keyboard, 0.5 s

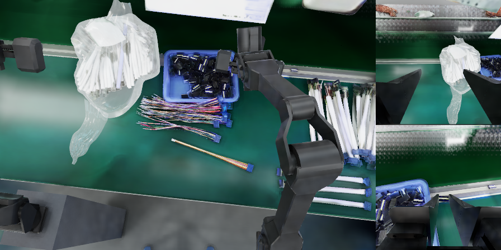R 184 687 467, 17 76 63, 97 -2 -24, 19. L -369 467 365, 10 67 74, 99 -1 -12, 86. Camera 738, 0 93 36, 100 0 0

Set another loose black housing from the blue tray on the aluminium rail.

R> d116 f15 i3 q7 j1 x5
